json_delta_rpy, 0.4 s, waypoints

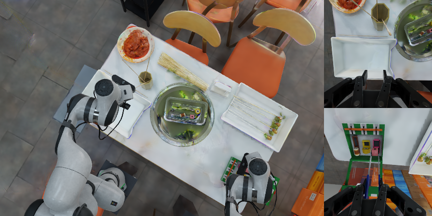R 467 -386 200, 2 -44 -90, 99 10 -3, 36. L 400 431 279, -1 0 -100, 0 -100 0, 45. Camera 352 144 1475, 12 8 -99, 52 -85 0

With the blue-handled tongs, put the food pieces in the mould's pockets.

{"right": {"position": {"x": -1.5, "y": -8.2, "z": -1.5}, "rotation": {"roll": -1.0, "pitch": -2.1, "yaw": -0.4}, "grip": 0.38}, "left": {"position": {"x": 0.2, "y": 0.2, "z": 0.1}, "rotation": {"roll": 0.0, "pitch": -0.3, "yaw": 0.1}}}
